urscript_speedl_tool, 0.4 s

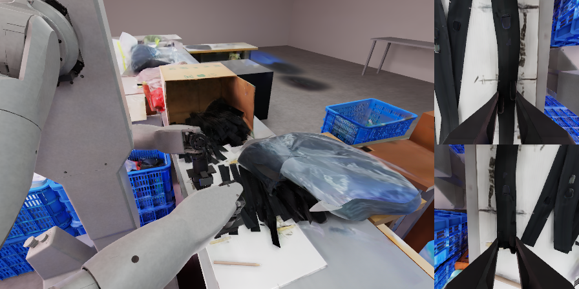R 10 605 437, -10 96 26, 93 0 37, 30. L -54 616 619, 7 96 -26, -96 0 -28, 30. Camera 628, 0 54 84, 100 0 0

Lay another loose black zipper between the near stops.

speedl(in_tool([0.005, 0.000, -0.011, 0.01, -0.02, 0.00]), a=5) # right
rq_move(126) # right
speedl(in_tool([0.003, -0.001, -0.011, 0.00, 0.00, -0.01]), a=5) # left
rq_move(127) # left
